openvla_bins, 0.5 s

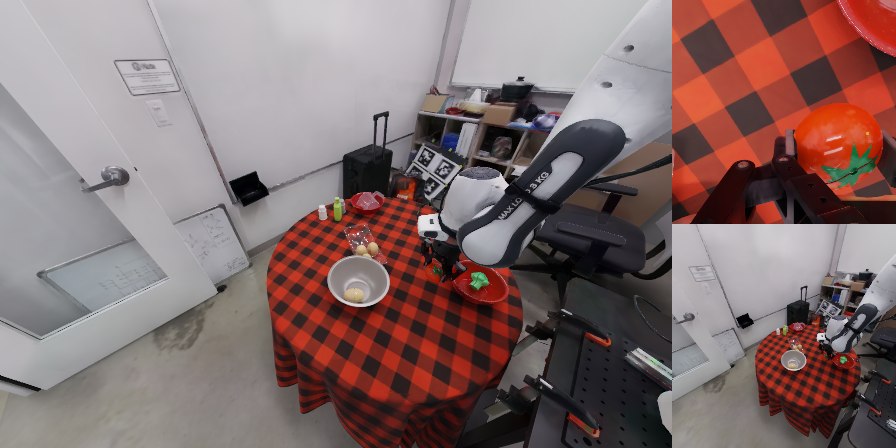R 303 153 659, 3 76 65, 49 56 -67, 56. Camera 643, -5 -78 -63

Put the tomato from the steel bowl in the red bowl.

173 132 124 128 128 127 44
